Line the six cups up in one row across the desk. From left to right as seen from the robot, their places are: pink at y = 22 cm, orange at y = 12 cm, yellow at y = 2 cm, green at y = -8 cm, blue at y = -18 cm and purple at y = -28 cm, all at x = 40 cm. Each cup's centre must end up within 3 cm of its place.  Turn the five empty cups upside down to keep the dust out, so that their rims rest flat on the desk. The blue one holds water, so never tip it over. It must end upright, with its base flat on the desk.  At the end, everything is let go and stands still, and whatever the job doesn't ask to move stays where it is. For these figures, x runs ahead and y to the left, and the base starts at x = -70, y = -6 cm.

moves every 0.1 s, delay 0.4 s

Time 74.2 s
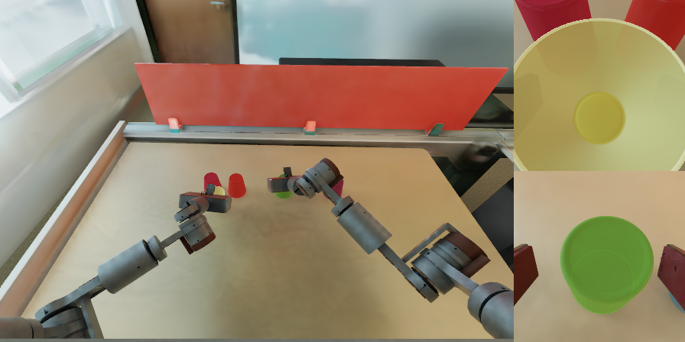C547 R526682408491571570599502511078e589635296 L460685392510571569599498488075e396645283 E500547

R489484469491510532500e500520463 L520487489485484471490
R489485470490510533500e497520460 L520488489485485471490
R488486471490509533500 L519489489484485471490e506502496
R487485471490509533500 L519488489484484471490e502502496
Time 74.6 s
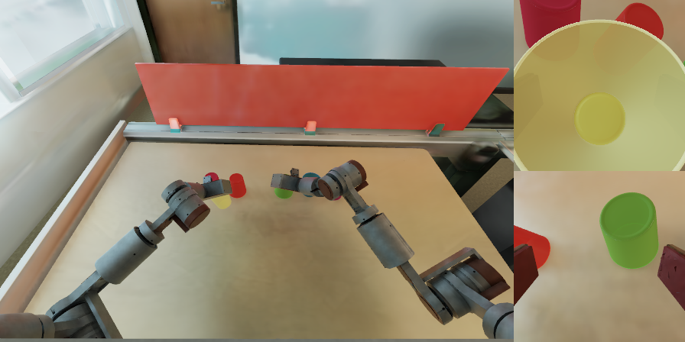C547 R523672395471571564593538499078e595642287 L465675389523578558593465510075e402645283 E500547

R487485470490509532500 L518488489485485472490
R485485469491509532500 L519489489485485472490
R484483468491509532500 L521489488484485472490e507506484
R482485471491508528500 L521488488486486474490e500507485
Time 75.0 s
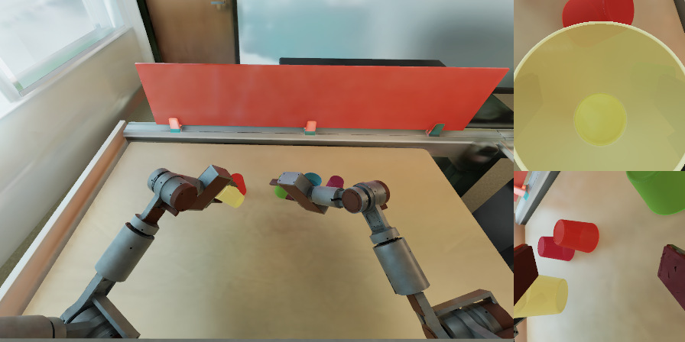C547 R518665383448560561563575480078e595649270 L474669384545575548564436541075e409646280 E500547

R479487475492507525500e473503456 L518489489488488477490
R481494488496504515500e476500476 L514493491491492485490
R483501500498502505500 L511495493494495491490e492503495
R491501504 L505498497498498496490e485503501
